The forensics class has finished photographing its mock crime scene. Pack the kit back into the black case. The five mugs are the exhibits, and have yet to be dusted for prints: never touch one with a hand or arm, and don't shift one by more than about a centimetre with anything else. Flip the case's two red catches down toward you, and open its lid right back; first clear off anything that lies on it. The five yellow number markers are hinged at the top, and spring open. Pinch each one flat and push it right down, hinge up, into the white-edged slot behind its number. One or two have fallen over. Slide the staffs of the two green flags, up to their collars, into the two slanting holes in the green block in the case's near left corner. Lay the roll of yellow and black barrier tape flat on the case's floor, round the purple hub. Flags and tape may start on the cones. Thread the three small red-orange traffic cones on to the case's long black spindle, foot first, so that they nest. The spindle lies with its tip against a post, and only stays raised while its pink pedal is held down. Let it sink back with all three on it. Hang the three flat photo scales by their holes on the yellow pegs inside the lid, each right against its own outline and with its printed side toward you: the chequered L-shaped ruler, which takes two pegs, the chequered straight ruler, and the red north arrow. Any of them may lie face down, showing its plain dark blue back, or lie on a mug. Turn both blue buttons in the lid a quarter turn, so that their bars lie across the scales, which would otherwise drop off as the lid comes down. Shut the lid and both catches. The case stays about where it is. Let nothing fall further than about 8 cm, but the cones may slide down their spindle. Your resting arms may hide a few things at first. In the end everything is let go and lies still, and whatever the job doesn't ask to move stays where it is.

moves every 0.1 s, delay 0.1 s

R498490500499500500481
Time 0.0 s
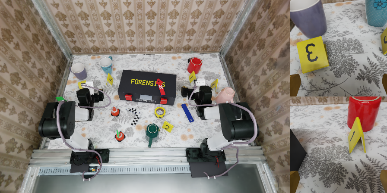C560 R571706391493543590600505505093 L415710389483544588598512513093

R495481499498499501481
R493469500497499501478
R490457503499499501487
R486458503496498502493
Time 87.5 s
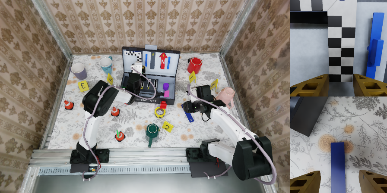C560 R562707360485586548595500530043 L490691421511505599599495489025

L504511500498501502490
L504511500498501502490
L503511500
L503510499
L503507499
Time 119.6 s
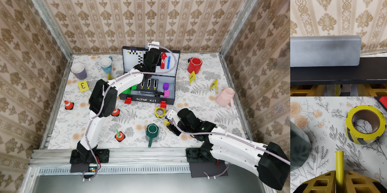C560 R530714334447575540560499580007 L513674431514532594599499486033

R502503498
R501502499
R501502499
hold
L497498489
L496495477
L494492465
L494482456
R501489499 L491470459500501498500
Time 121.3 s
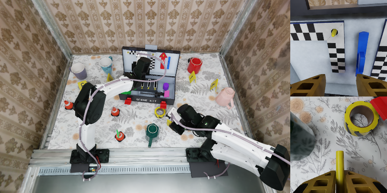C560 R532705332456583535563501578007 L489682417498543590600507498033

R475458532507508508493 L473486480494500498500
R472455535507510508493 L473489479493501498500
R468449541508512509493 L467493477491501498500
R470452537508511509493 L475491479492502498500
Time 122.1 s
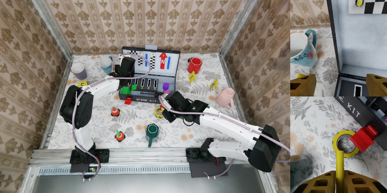C560 R523695346468586539577500564007 L464687413486555583599512509056

R469465543509515509493 L477493479492502495507
R468468545509516509493 L478494478492502495507
R464469550509517508493 L472497476491501495500
R469470544509514509493 L479494479492502495500
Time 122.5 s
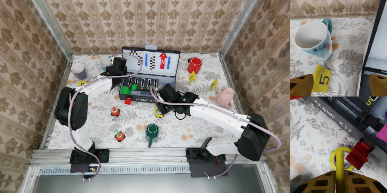C560 R517692355474586544585499553007 L452690412481560578598512515063

R469471544510515509493 L480495478492502494508
R469473545510516509493 L479496478491502493508
R464474550510518508493 L473498477490501493500
R469476543509515508493 L480496479492502494500
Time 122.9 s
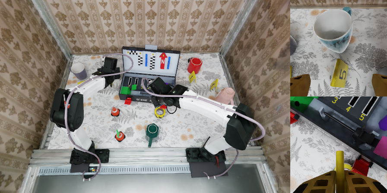C560 R511691364481585548591498541007 L440693410478566571597511520070

R471477542510515508493 L482497478492502494507
R472479543510516508493 L483498477492503493507
R468480548510517508493 L477499477491502493500
R471481542510514508493 L482495479493503494500
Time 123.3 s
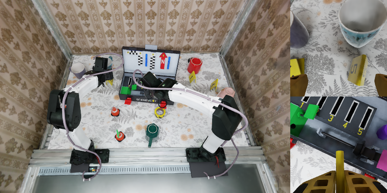C560 R505690373487584552596497528007 L428696407475572565596509527076

R473482539510514507493 L484495480493503493500
R475481539510514507493 L484497479492504492500
R471481543511515507493 L478498479491503492500
R475484537510512507493 L485496481493503493500
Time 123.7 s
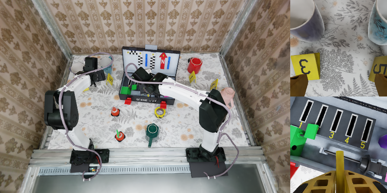C560 R499690382493583556599497516007 L415699405474577558594508533076

R477485535510512507493 L488496483493504492500
R477485536510513506493 L488498485493504491500
R474484539511513507493 L484499486493503491500
R473486541511514507493 L481499488493502491500
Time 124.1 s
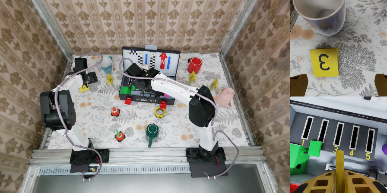C560 R494689390498581559600498506007 L404702401473581552592506538076

R475488540511515506493 L485500491493503490500
R476491541511514505493 L495500493494505491500
R478495540511514505493 L503498493495506491500
R485506535508511503493 L513495495496507493500
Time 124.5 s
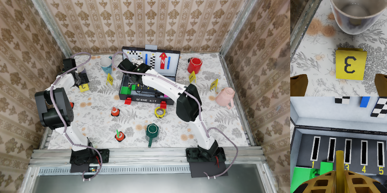C560 R488690399504578562600500494007 L393704398474585546590505543076

R490511531507509502493 L518492498498508493500
R494511526506507502493 L519491499498507494500
R496509524506505503493 L519492498498507494500
R496504524507504504493 L518491498499507495500
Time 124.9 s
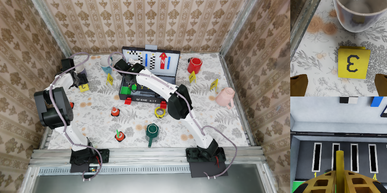C560 R485697402509579561599497490007 L393704398475585546590504543076

R496502524507504504493 L518492498499507495500
R496503525507504504493 L516492498499506495500
R495505525507503504493 L512491499500504497500
R495502524508503505493 L508491499501503498500
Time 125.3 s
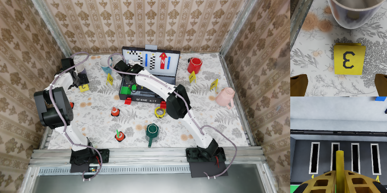C560 R486700403510579560599495489007 L396704398480587545592501539076

R495499524508503505493 L506493499
R494500524508503505493 L504493500
R494502525508503505493 L502492501
R493501525508502505493 L500493501
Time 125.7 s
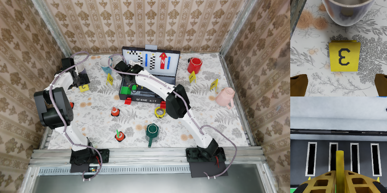C560 R486702403511580559599494489007 L397703398482588545593500537076

R493497524509502506493 L499496500
R492493524509502507493
R491492523509502507493
R492493523509502506493 L499502500
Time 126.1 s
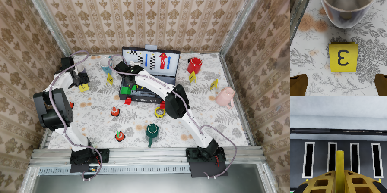C560 R487703404512580559599494488007 L397702398482587546593499537076

R492493523509502506493
R492493521509502506493 L499502500
R491491518508501506493 L499502500
R491490512507500505493
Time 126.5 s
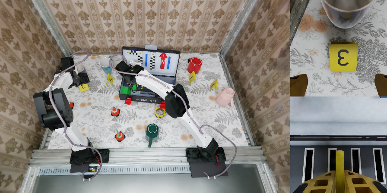C560 R487704407512578561599496486007 L397702398482587546593499537076

R491492508505500504493
R491494505503500504493
R492496503502500503493
R497500499
